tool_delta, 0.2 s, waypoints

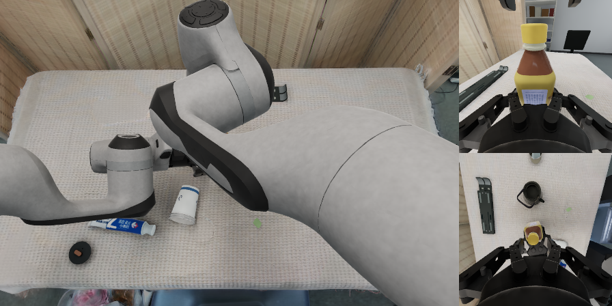R -35 616 322, 1 100 -2, 5 -2 -100, 56. L -36 757 325, 90 37 21, 22 -1 -97, 60. Camera 855, -1 92 39, 100 2 0

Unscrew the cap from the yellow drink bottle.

R497494515502499501499 L500499500500500500460
